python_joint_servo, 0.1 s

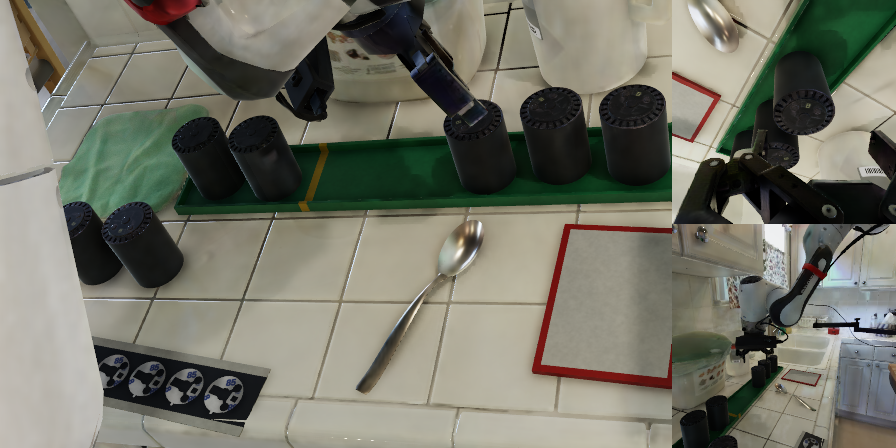R joints 5 38 3 -105 -38 146 98, 675 43 116, 20 -31 -93, 86 51 1, 88. Camera 0 -202 708, 60 39 -70, 24 -92 -31
arm.servo_j([0.092, 0.655, 0.047, -1.826, -0.667, 2.542, 1.716])
arm.gripper.move(0.088)

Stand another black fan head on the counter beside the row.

arm.servo_j([0.065, 0.647, 0.064, -1.848, -0.650, 2.551, 1.679])
